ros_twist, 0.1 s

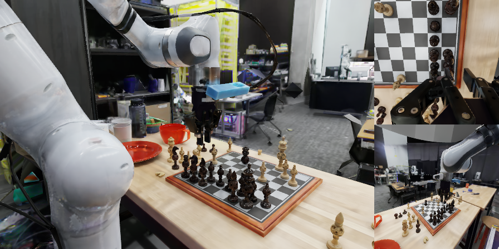R 377 78 172, 2 0 -100, -100 0 -2, 25. Camera -104 -389 395, 64 72 -25, 75 -67 -1

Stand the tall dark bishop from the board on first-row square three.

twist: {linear: {x: 0.003, y: 0.001, z: 0.004}, angular: {x: 0.00, y: 0.00, z: 0.00}}
gripper: {position: 0.025}
